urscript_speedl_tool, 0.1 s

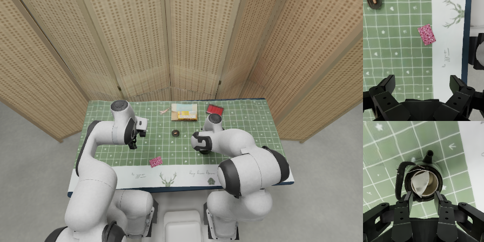R 162 1146 489, -4 100 2, -32 1 -95, 35. L -247 943 417, 0 100 -2, -1 -2 -100, 85. Camera 1261, 0 87 49, 100 0 0

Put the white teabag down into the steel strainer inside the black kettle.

speedl(in_tool([0.000, 0.000, 0.000, -0.02, 0.03, 0.00]), a=5) # right
rq_move(150) # right
speedl(in_tool([0.000, 0.000, 0.000, 0.00, 0.00, 0.00]), a=5) # left
rq_move(0) # left
